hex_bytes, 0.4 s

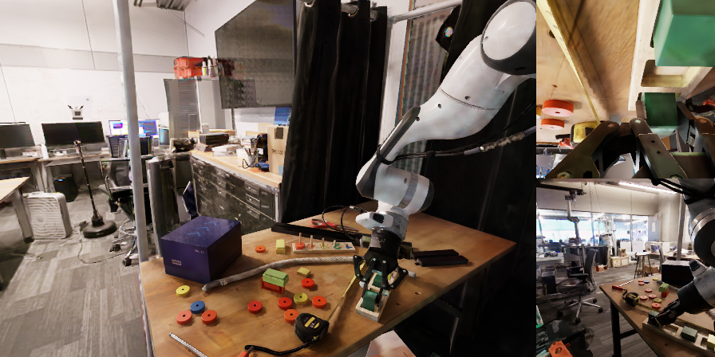R 244 456 566, -42 70 -57, 81 1 -59, 27. Camera 487, -1 25 97, 100 3 0

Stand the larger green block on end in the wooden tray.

809801801800800800F0E
